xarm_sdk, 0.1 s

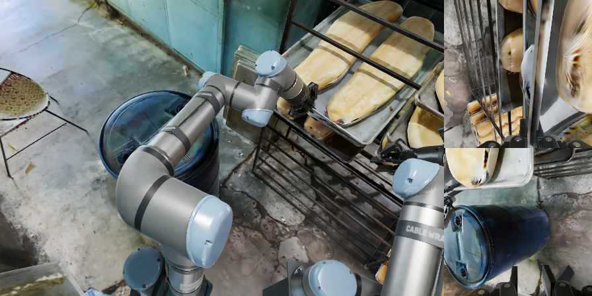R 272 -361 422, 37 43 -82, -52 -63 -57, 30. L 528 -234 333, 19 -61 -77, 63 -53 57, 10. Camera -97 45 1063, 52 2 -85, 6 -100 1
right.set_servo_cartesian([272.1, -361.4, 422.1, -145.1, -0.5, -40.0])
right.set_gripper_position(288)
left.set_servo_cartesian([528.1, -233.8, 333.2, 143.6, 16.5, 38.4])
left.set_gripper_position(100)

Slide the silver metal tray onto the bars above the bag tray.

right.set_servo_cartesian([271.9, -361.5, 422.0, -145.1, -0.5, -40.0])
right.set_gripper_position(289)
left.set_servo_cartesian([527.4, -230.8, 328.8, 149.0, 17.3, 39.9])
left.set_gripper_position(2)
